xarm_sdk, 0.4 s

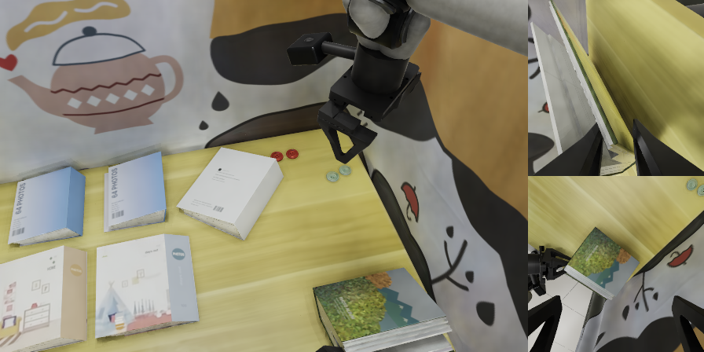R 404 -142 365, 0 3 -100, 67 -74 -3, 89. L 223 -111 47, 43 -77 -47, -12 46 -88, 24. Camera 31 66 791, 61 -13 -78, -21 -98 0
right.set_servo_cartesian([403.7, -141.8, 365.5, -178.5, -1.2, 42.1])
right.set_gripper_position(840)
left.set_servo_cartesian([223.1, -111.3, 47.3, -117.9, 6.1, -154.2])
left.set_gripper_position(225)

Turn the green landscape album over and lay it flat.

left.set_servo_cartesian([225.5, -104.5, 29.8, -124.9, 1.0, -152.7])
left.set_gripper_position(272)
